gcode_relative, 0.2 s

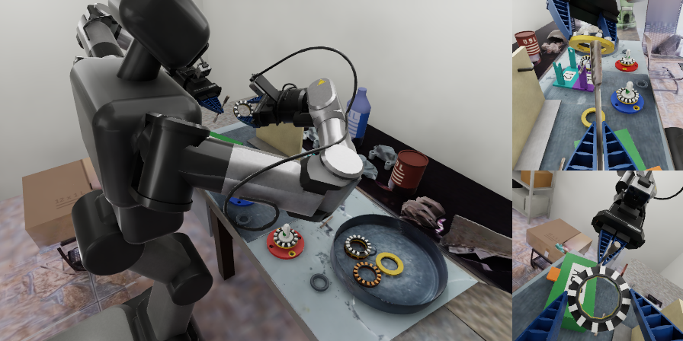R 317 82 228, -32 88 -34, 80 44 40, 63. L 286 203 182, 17 -94 -28, -98 -18 1, 5. Camera -111 -650 659, 42 67 -62, 84 -54 0

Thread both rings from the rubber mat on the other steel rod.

T1 G91 G1 X-7.0 Y22.2 Z34.9 A10.2 B-1.5 C1.3 S52.8
T2 G91 G1 X0.0 Y0.0 Z0.0 A0.0 B0.0 C0.0 S0.0
